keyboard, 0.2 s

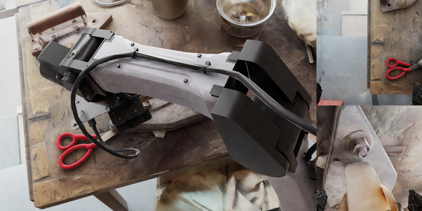R -100 609 313, 15 93 33, -39 -25 89, 82. L -354 401 217, -13 87 47, 97 1 24, 94. Camera 715, -7 90 44, 100 8 0

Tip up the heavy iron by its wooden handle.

R> w1 x40
